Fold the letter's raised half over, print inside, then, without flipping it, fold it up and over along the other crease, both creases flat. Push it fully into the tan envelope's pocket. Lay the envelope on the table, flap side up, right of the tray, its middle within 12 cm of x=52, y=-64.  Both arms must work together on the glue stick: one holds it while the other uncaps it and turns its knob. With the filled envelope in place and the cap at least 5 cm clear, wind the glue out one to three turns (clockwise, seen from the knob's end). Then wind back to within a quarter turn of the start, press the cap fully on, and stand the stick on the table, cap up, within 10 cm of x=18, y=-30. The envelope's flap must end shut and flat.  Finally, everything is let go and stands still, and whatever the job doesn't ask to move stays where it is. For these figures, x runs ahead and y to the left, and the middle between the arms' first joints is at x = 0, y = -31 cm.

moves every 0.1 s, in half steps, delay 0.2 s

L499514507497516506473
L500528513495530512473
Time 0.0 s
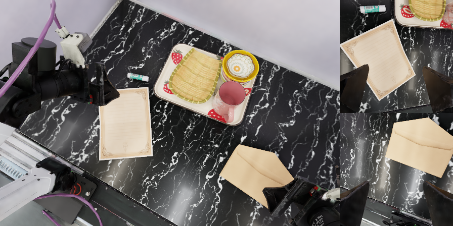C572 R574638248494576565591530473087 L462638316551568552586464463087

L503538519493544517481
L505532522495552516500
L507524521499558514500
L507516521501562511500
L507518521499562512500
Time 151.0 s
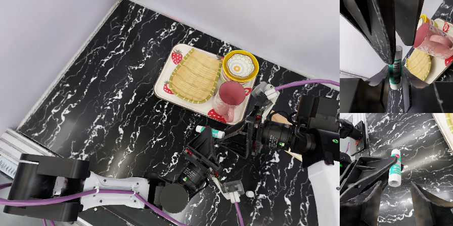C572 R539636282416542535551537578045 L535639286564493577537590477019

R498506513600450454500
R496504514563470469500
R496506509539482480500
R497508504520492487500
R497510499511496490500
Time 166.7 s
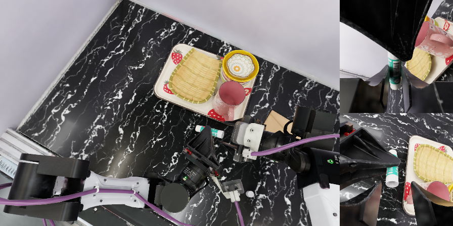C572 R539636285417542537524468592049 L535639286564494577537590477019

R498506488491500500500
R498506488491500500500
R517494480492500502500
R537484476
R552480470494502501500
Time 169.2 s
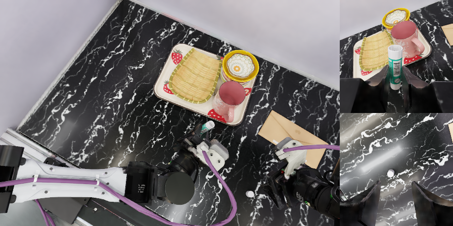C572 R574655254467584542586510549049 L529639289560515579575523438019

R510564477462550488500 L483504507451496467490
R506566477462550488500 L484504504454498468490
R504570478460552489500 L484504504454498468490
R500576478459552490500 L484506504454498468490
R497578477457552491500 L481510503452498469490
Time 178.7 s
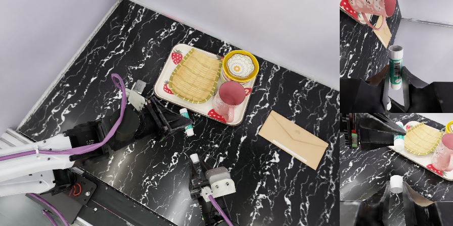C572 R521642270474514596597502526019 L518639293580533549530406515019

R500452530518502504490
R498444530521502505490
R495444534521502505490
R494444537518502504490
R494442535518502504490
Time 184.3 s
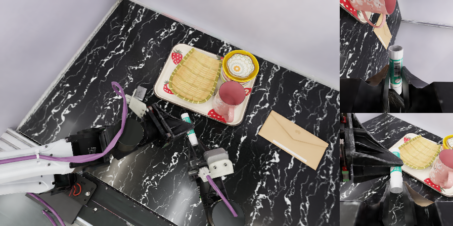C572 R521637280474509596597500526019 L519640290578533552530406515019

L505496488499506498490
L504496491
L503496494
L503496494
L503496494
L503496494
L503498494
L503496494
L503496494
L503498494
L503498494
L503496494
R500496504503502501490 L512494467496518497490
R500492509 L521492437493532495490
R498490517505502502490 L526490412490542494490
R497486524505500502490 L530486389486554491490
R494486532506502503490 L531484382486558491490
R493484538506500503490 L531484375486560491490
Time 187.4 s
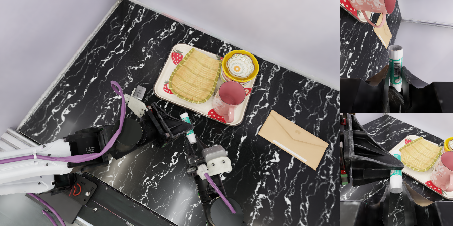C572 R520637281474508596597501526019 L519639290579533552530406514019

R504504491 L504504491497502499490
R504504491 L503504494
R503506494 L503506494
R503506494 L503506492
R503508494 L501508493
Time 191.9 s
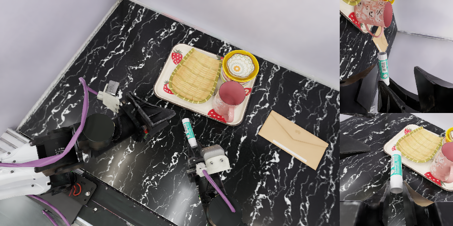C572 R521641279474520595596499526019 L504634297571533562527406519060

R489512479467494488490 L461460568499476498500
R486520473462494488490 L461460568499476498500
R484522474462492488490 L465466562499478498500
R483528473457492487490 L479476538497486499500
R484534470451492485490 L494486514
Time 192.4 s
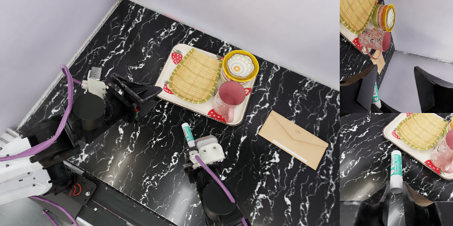C572 R520643277475541588596496529019 L495629312557532575523405523060

R484536465448492482490 L503490501
R484538461445492481490 L504488498
R487540457442494481490 L504486498
R489540454442494481490 L504484498
R492540450441494482490 L504486498
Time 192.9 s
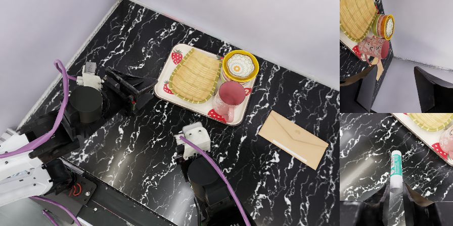C572 R518649275478566571594495534019 L494629313556533576523406524060

R493538447441494482490 L502492499
R493534445440494480490
R493532443441494479490 L501504497
R493532440441494479490
R497530438441494479490
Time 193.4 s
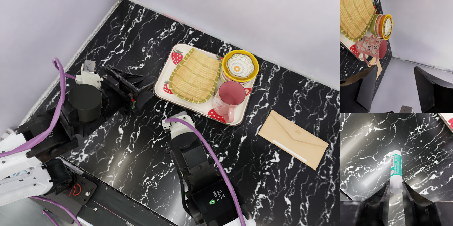C572 R516655271484586549592495538019 L494628313556534576523406525060

R499528437440494480490
R499526437439494478490
R500524436441494479490
R500522435443494478490
R504520439454494481490
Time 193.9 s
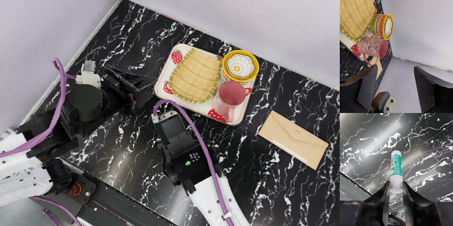C572 R513663267494598517590498543019 L494628313556534576523406525060

R506518447464496487490
R508518455476496492490
R506518465484498495490
R507514469486498496490
R507522469488498495490
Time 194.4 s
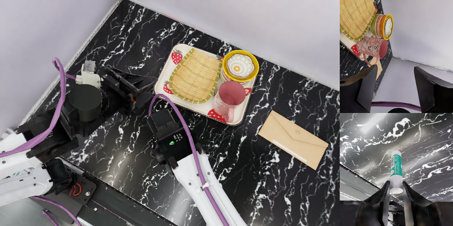C572 R513667263498600504590500544019 L494628313556534576523406525060

R506524472488498495490
R505526475488498495490
R503518476491498496490
R503518476491498496490
R505520475491498496490
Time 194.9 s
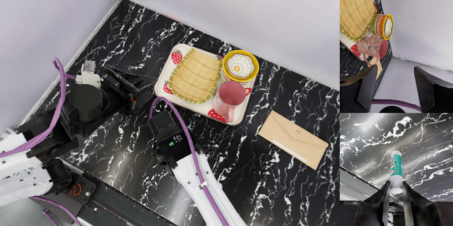C572 R514670263499600503590500544019 L494628313556534576523406525060

R503522476491498496490
R503520476491498496490
R503516476491498496490
R503510476488498495490
R505508475488498495490
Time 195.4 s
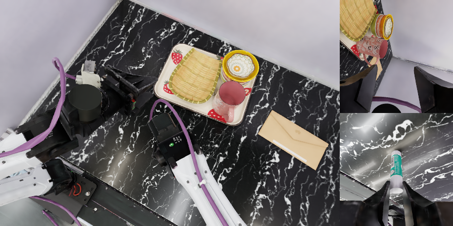C572 R513673263498600504590500544019 L494628313556534576523406525060

R505506475488498495490
R505504475489498497490
R505502475491498496490
R502502478491498496490
R504500482494498497490
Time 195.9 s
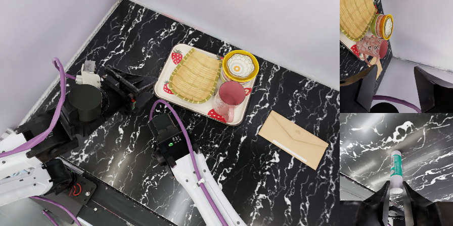C572 R513674262499600503590500544019 L494628313556534576523406525060

R505500488
R504500495
hold
hold
hold
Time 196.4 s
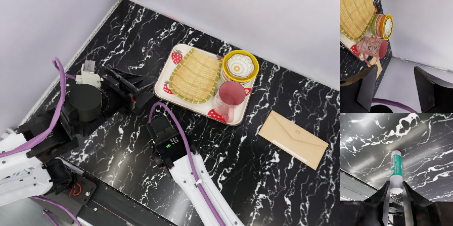C572 R514675259500600499589500545019 L494627313556534576522406525060

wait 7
R501498502500500500540
R501498502500500500540
R499498503500500500538
R499498503500502500506
hold
hold
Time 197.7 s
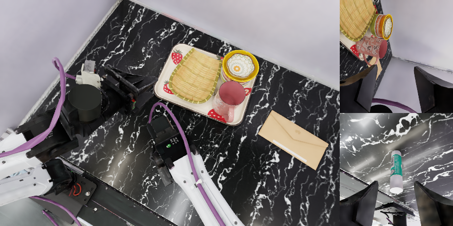C572 R514675259500600499589500545059 L494627313556534576522406525060

hold
hold
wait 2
R499480503
R497464504
R499448503504500503500
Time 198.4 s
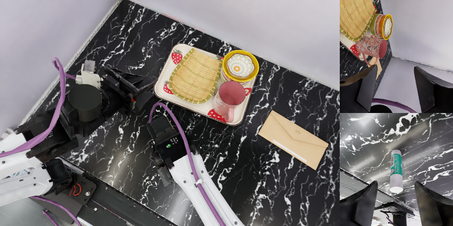C572 R514674259501600499589500545059 L494627313556534576522406525060

R501442497
R504430491513500507500
R505414488524500512500
R507396487538500521500
R508388485546500523500
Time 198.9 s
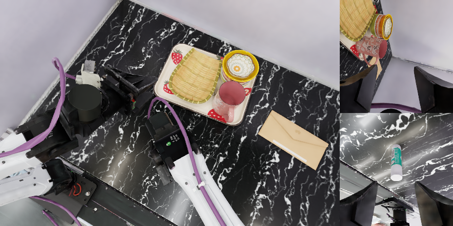C572 R513666260499600502589500545059 L494627313556534576522406525060

R506426490534500518500
R498466501522500511500
R496502509509500504500
R497520508
R499518507
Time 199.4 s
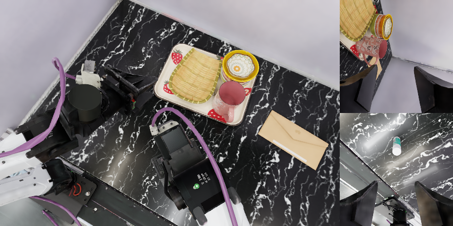C572 R515649257489597521589501545059 L494627313556534576522406525060

R497516508
R497512506
R497506506
R498504505
R501504502
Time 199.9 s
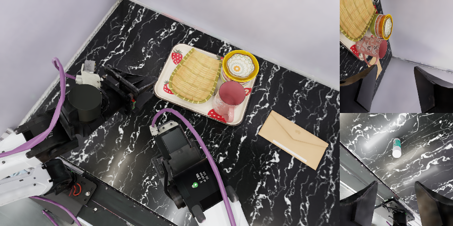C572 R514651258488597521589501545059 L494627313556534576522406525060

hold
hold
hold
hold
hold
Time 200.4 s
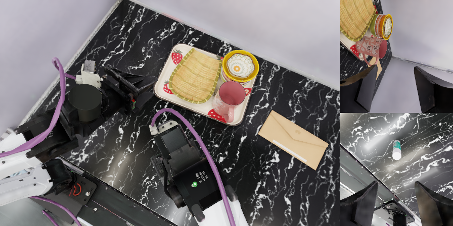C572 R514652258488597522589501545059 L494627313556534576522406525060

hold
hold
hold
hold
hold
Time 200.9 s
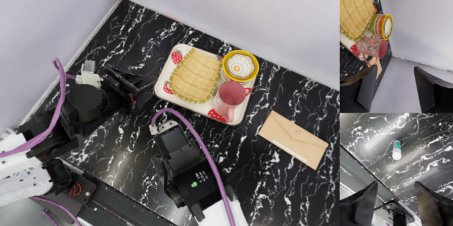C572 R514652258488597522589501545059 L494627313556534576522406525060

hold
hold
hold
hold
hold
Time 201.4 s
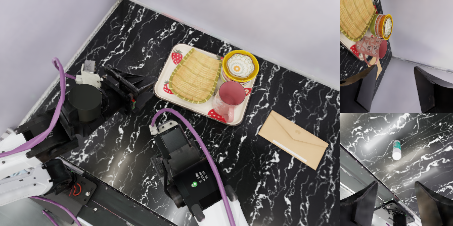C572 R514652258488597522589501545059 L494627313556534576522406525060

done
